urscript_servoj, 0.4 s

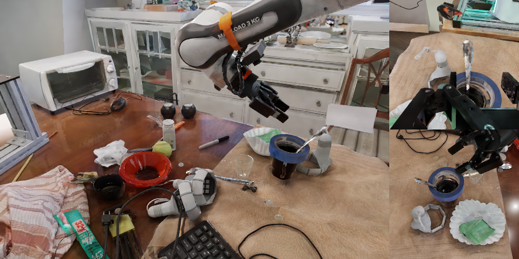R joints 1 49 -7 -63 -14 57 -20, 506 -113 211, -83 -20 -53, -22 98 -2, 61. Camera 385 523 511, 47 -73 -50, -85 -53 -1
servoj([0.0167, 0.8605, -0.1308, -1.1021, -0.2433, 0.9979, -0.3545])
rq_move(79)

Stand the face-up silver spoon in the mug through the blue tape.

servoj([0.0138, 0.7873, -0.1240, -1.1707, -0.2339, 1.0664, -0.3663])
rq_move(54)
